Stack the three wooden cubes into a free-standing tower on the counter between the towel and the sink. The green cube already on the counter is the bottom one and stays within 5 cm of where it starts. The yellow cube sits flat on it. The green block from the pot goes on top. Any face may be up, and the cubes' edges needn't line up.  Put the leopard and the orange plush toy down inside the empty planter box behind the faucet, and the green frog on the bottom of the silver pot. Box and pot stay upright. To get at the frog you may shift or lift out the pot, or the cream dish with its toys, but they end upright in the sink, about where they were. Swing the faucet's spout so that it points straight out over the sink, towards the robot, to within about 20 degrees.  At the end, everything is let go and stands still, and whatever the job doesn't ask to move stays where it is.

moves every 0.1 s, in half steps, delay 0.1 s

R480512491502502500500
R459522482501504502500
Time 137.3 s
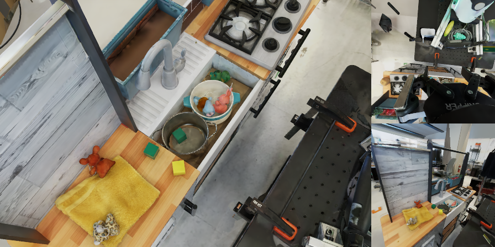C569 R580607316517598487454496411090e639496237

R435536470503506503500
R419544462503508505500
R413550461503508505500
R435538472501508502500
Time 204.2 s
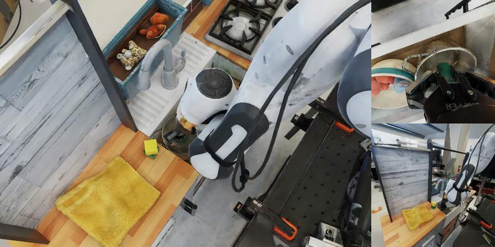C569 R496731326482598501422486439031e559573295

R521356497
R524342493
R522328487
R519320480
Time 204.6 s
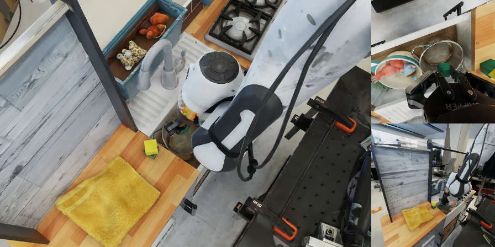C569 R496713328481598503422486439031e561557294

R520360476
R498374456503506497490
R477386441509510496490
R453412429515512495490
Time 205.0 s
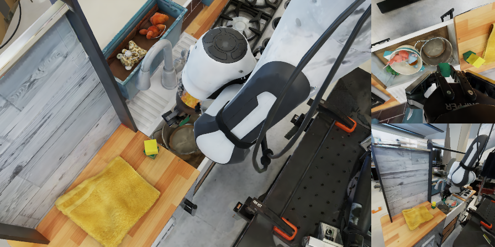C569 R495696325481598504422488439031e562543288

R436432421517512496490
R436450425517512496490
R458466451513512499490
R466478469513512499490
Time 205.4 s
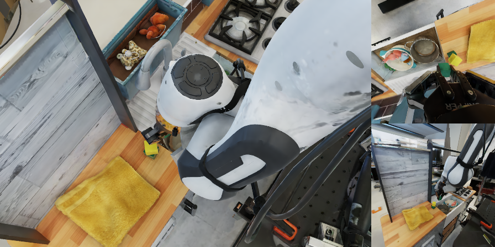C569 R485690313483598514420495440031e555539271

R471484485510512500490
R470490489510512500490
R466496486508510500490
R466500486508508500490
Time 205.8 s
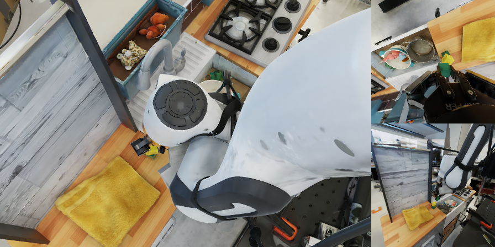C569 R483689310485597519418498442031e552539262

R473500492506508501490
R480504497502506500490
R484508500500506502490
R485510501500506502490
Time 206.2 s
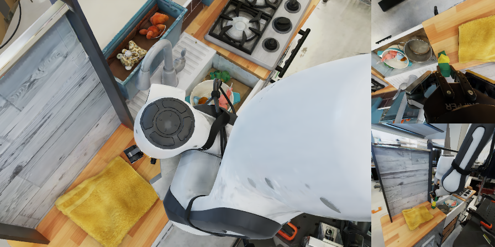C569 R480690308486596522418501443031e549541256

R485512501500506502490
R484512498500506502490
R484508498
R486502497
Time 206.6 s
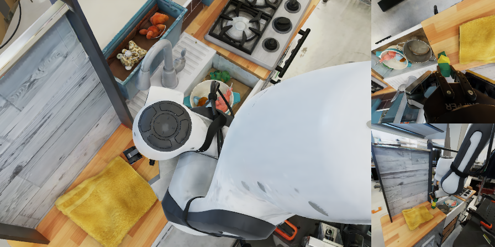C569 R479692308486596522418501443031e549543256

R488498499
R490494500
R492494500
R492494500
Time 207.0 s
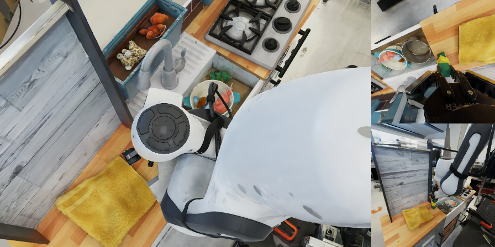C569 R479693308486596522418501443031e548544256

R494494499
R496496499
hold
hold
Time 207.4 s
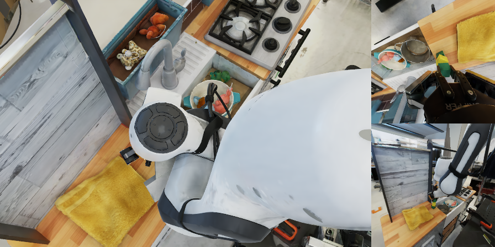C569 R478692308485596522416500445031e548544256

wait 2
R502508500
R502516500
R502520500
R500522502
R498518501
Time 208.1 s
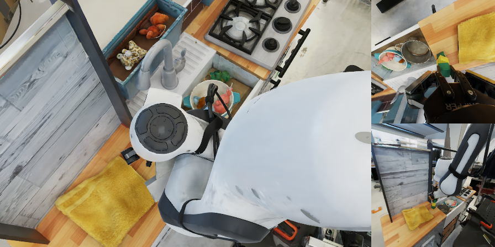C569 R478693308486596522416501445031e548545256

R496512501
R494508501
R494504501
R494504501
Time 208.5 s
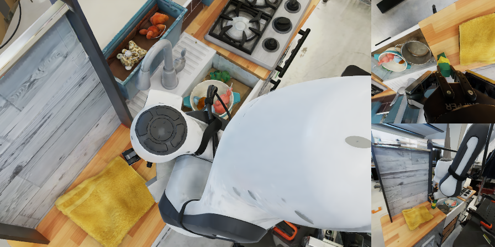C569 R478695308487597522416501445031e547546256

R496504501
R498504500
hold
R498502500498500501519
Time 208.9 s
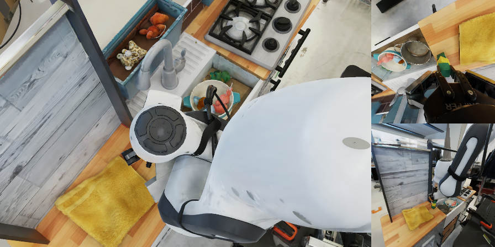C569 R478695308486596523416501445031e547546256

R498500500498500501519
R498500500498500501519
R500500500500498502512
hold
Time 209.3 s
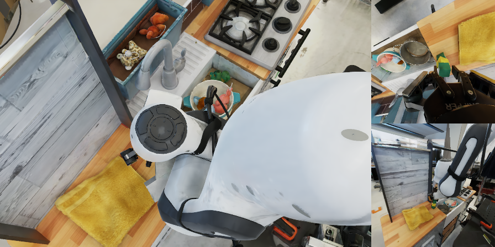C569 R478695308486597522416499446050e547547257

hold
hold
hold
R504498501
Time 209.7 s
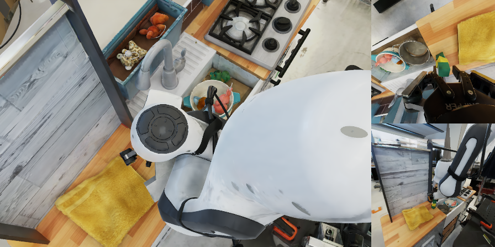C569 R477695308485596522416499446049e547547257

R504498501
R504500501
R504500501
R507478496
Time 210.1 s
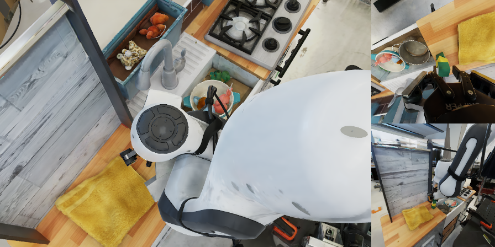C569 R477695308485596522417499445049e547546257

R509456490
R514426483
R518398476
R539396493496510499500
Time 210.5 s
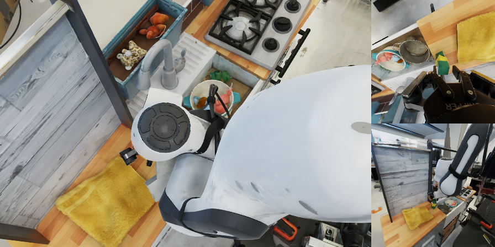C569 R477690308483596522417498445049e549542257

R559406512494520499500
R578442537490530500500
R584472555487536501500
R577492555485538503500
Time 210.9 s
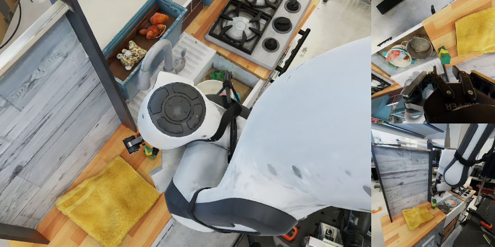C569 R483681311483596522413496451049e553535257

R569504557485538505500
R560506557486538507500
R551504553486536509500
R551506555487538509500
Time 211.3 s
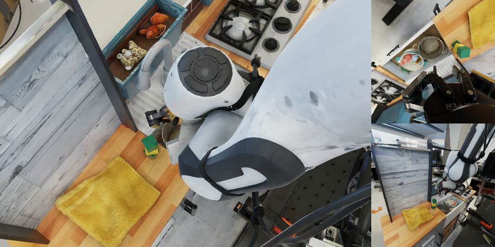C569 R494683322486597519406493467049e556533266

R550506557487538509500
R548508557487536509500
R548512559487536509500
R549516561487538509500
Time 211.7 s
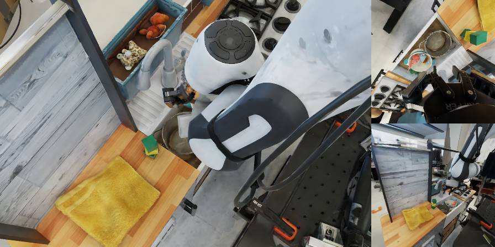C569 R502685332485597516402488483049e560533276

R547518561487536509500
R547524563487536509500
R544530566487536509500
R538532565490536508500
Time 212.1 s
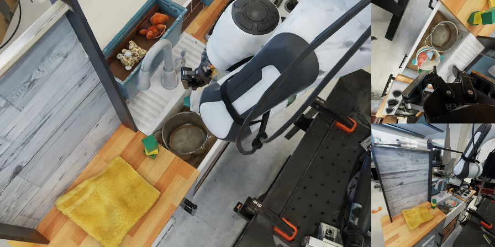C569 R512688343484598513402483504049e566535287

R537534570490536508500
R535538570489538510500
R530536565487536509500
R531540567487538509500
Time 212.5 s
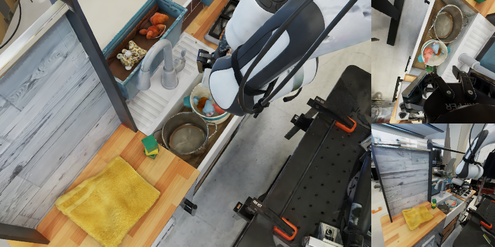C569 R519691352483598512404480518049e570537295

R533542569487538509500
R530542565487536509500
R525540557486534509500
R519538550486532507500
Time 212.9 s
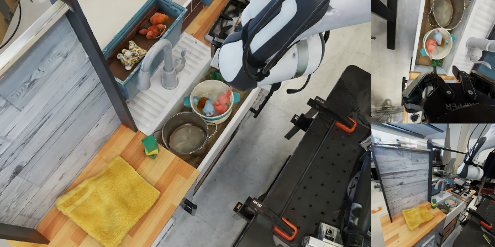C569 R528696363480597512409477536049e576543303

R513532542486528507500
R506528534488524505500
R500524525488522505500
R496520516491516504500
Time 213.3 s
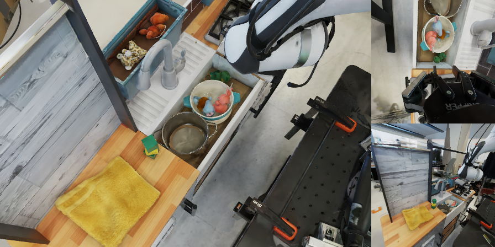C569 R532699369479597511414477545049e579546307

R493518511491514504500
R493516511491514504500
R495516511491514504500
R497516512491514504500
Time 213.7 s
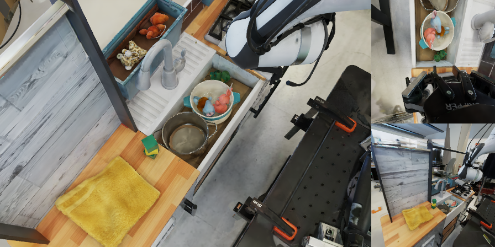C569 R533701371479597511416476549049e580548309

R499516512491514504500
R498514510491512504500
R495512505491510502500
R489510502491508502500
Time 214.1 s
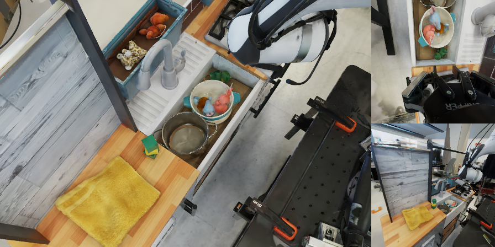C569 R535702373478597511418476552049e581549310

R488508499491506502500
R488508497493506503500
R488508497493506503500
R490506498494506501500
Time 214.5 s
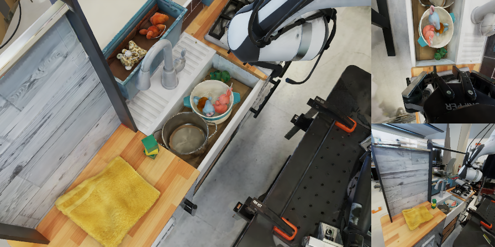C569 R534703373478597509419476554049e581550311

R494504501
R496502501
hold
hold
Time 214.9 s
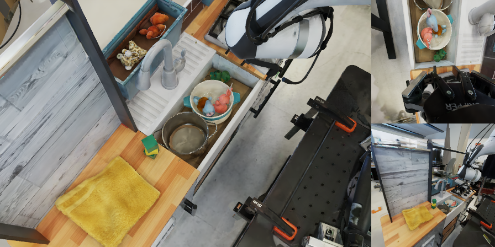C569 R533703373477597507420477556049e581551311

hold
hold
hold
hold
